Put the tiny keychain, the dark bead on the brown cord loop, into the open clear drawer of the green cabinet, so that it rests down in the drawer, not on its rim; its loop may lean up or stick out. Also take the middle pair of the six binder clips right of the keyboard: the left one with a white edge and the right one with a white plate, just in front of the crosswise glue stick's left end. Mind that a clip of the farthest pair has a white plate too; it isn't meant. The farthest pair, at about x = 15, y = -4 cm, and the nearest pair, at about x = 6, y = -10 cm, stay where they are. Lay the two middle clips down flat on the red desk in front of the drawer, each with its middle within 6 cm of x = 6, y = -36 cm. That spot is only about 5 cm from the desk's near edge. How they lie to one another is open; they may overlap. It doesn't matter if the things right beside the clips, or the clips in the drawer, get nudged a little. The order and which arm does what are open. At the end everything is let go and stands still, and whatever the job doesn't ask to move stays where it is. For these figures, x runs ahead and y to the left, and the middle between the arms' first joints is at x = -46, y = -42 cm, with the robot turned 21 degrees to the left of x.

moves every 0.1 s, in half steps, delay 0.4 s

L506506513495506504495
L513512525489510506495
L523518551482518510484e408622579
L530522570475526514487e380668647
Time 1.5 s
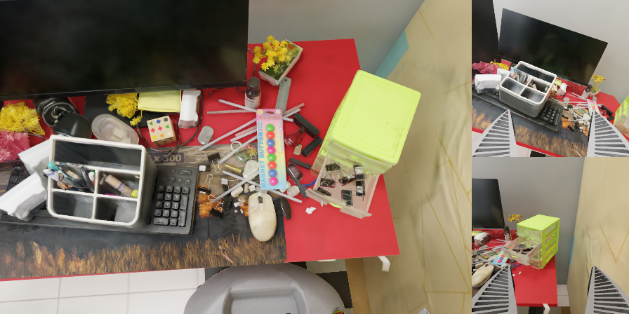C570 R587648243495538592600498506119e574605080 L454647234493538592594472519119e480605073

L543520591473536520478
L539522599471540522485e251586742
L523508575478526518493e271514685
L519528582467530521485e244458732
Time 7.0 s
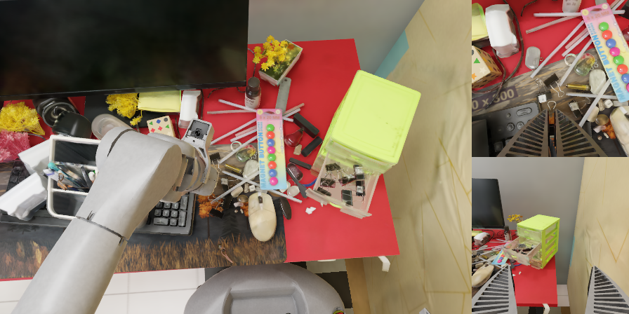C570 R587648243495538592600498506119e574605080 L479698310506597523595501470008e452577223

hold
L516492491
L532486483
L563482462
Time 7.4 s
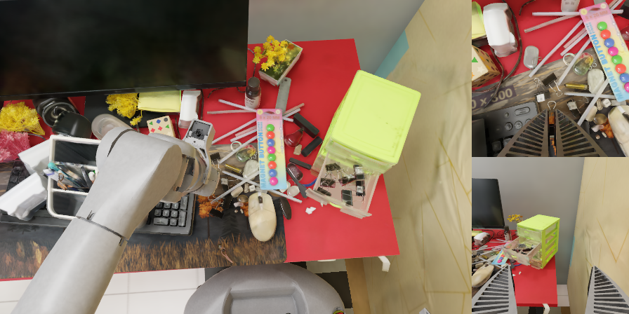C570 R587648243495538592600498506119e574605080 L480698310507597523595501470008e451578223

L584478449498504501500
L608488437498514501500
L620496437500518500500e517516501
L629502438499522498500e532504508
L623494453502524499500
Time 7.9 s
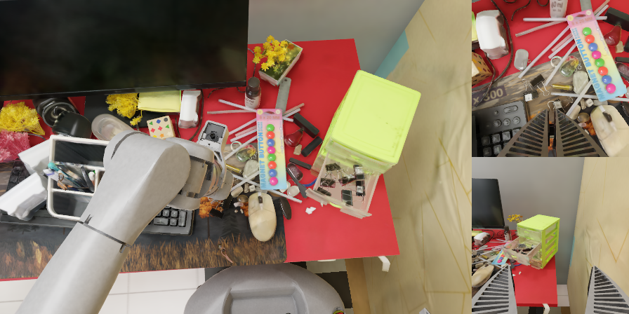C570 R587648243495538592600498506119e574605080 L489693306506597523595501470008e449580222

L632494452502526499500
L635500445499526498500
L637502442499526498500
L633502443500526500500e583478510
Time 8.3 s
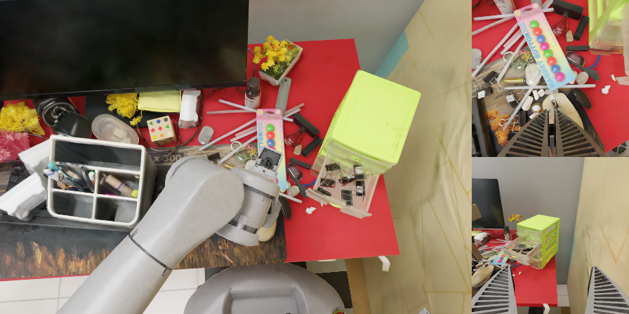C570 R587648243495538592600498506119e574605080 L512692294509597522591501458008e452584222

L622522455500524500500e594474505
L620532473501520497500
L576558494502510499500
L542574505
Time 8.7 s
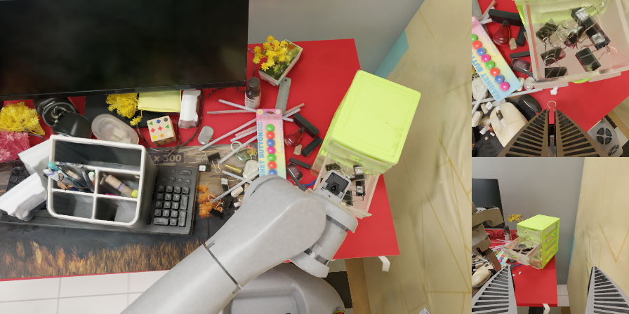C570 R587648243495538592600498506119e574605080 L538693282513597519582501442008e465585223

L512562511
L509540503
L505518503502500499515
L503508501502500499515
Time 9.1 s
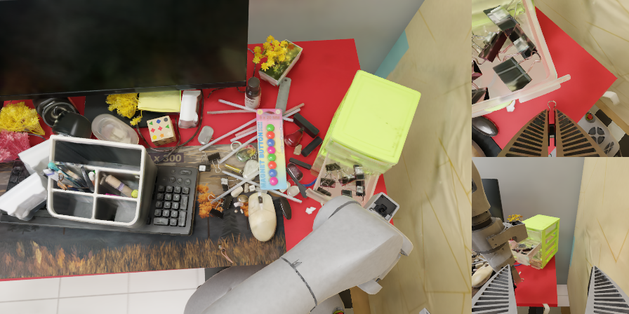C570 R587648243495538592600498506119e574605080 L556702278515597517575500433008e483582223

L501502502500500500510
Le506494500
L499500504
hold
